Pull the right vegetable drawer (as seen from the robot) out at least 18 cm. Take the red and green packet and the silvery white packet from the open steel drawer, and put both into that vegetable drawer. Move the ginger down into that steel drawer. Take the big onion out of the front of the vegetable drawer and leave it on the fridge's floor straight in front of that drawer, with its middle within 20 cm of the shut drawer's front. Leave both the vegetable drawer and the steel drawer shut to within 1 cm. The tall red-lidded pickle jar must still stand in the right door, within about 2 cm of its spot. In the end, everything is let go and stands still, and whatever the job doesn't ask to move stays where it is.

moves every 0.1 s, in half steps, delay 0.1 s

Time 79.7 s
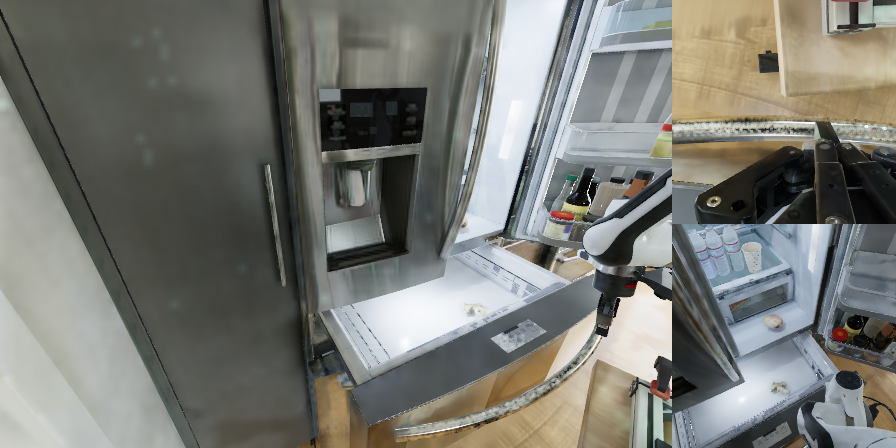C526 R671644377501598480424488437000e651492314

R500506496
R499506494
R497502495
hold
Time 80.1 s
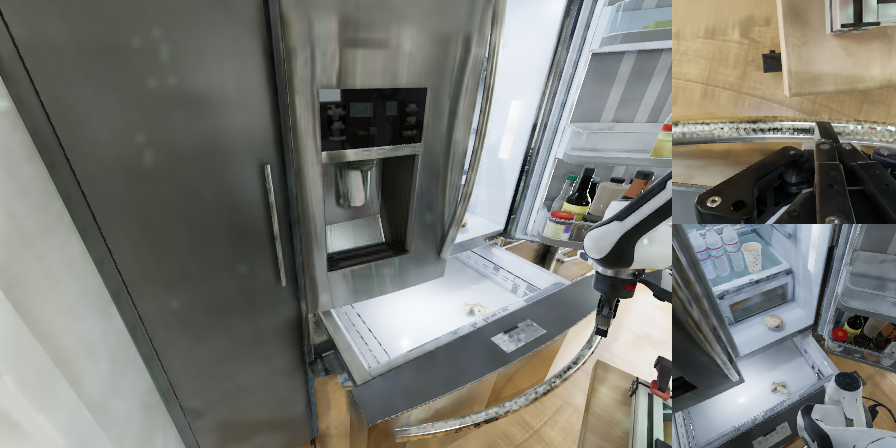C526 R671645377502598481423489437000e651492314

hold
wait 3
R497498508503500501500
R494498514505502502500
R492498520506502504500
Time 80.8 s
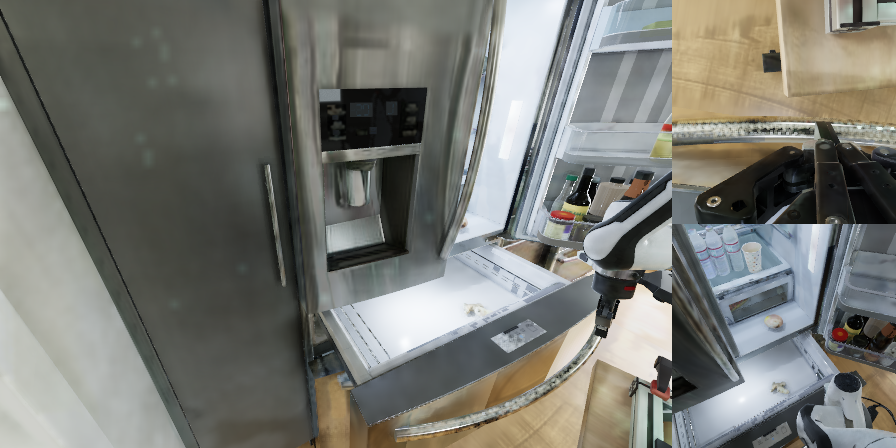C526 R671645378502598482423490437000e651492314

R488498521506504504500
R485500525507504505500
R484500526507504505500
R483500528509504505500
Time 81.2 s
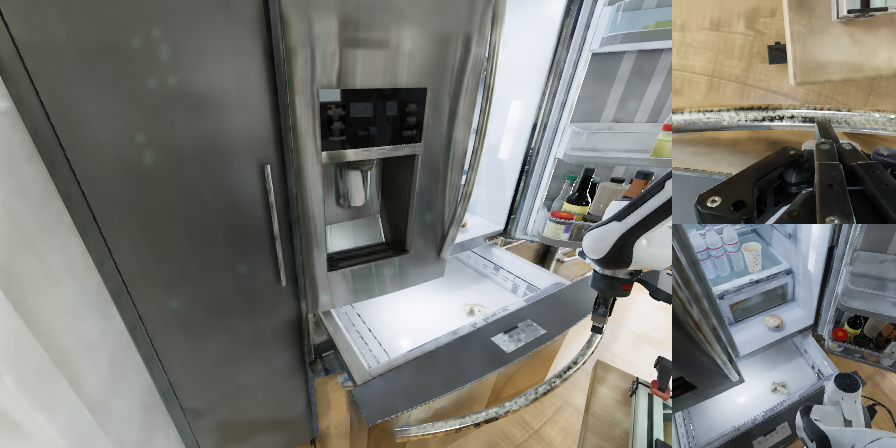C526 R670645380501599486423492437000e651492314

R482502531509504505500
R476502543510504506500
R472504551512506507500
R464506568512506507500
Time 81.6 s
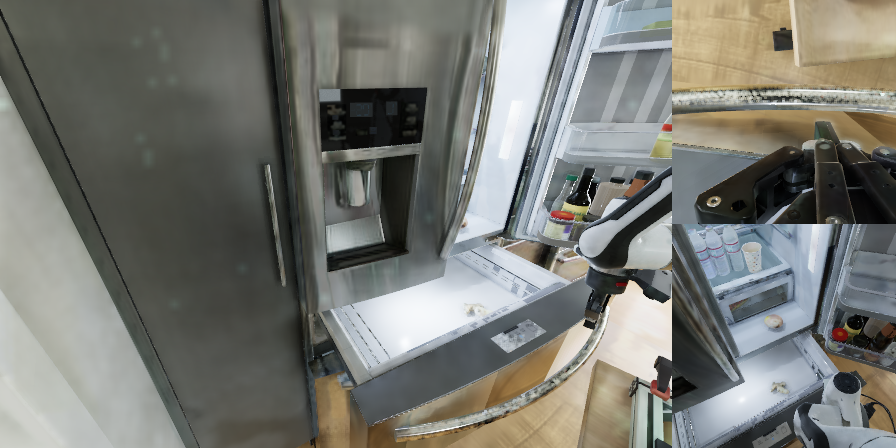C526 R668644384500600490421494439000e651492315

R455506591512504507500
R444504614514502506500
R435504633514504506500
R429504647516506506500
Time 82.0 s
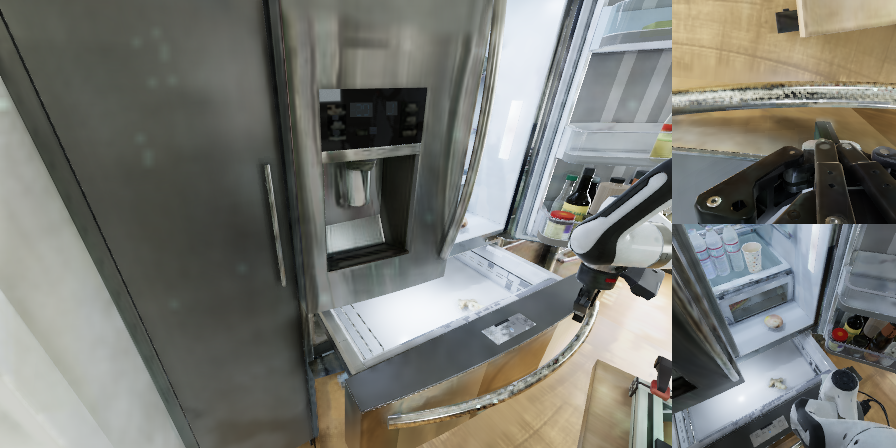C526 R665645392498600496419496441000e651493318

R426504655516508506500
R423504659517508507500
R423502659515508508500
R425502658515508508500
